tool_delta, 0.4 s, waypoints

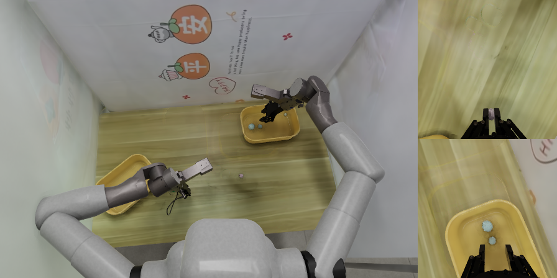R 207 1083 550, -40 91 10, 24 0 97, 33. L -106 1125 253, 21 97 11, 48 -1 -88, 9. Camera 1201, -2 92 38, 100 2 0

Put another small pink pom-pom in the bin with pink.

R500500500500500500501 L374399445486505551491
